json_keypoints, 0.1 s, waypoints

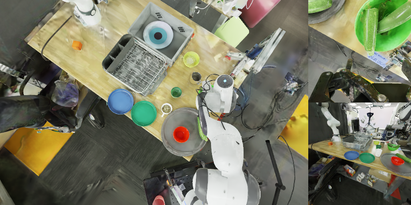R 601 -290 190, -7 -23 -97, 96 -27 -1, 88. Camera 475 161 1328, 16 -4 -99, -23 -97 0
{"arm": {"points": [609.0, -262.1, 306.9, 548.5, -275.3, 190.8, 652.5, -304.0, 190.0]}}

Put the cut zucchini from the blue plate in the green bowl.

{"arm": {"points": [605.8, -260.2, 308.5, 546.4, -273.3, 191.8, 650.3, -302.6, 192.1]}}
